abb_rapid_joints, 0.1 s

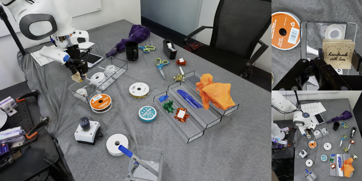R joints 11 0 -13 -156 -1 158 -25, 402 -18 118, 1 0 -100, -37 93 -1, 52. Camera 257 -722 612, 40 62 -67, 81 -58 -5
MoveAbsJ [10.8,0.4,-13.5,-156.2,-1.1,157.5,-25.1], vmax, fine, tool0;
g_MoveTo 51.7;

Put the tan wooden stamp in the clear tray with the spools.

MoveAbsJ [10.8,1.2,-13.4,-156.0,-0.9,157.8,-25.1], vmax, fine, tool0;
g_MoveTo 12.2;
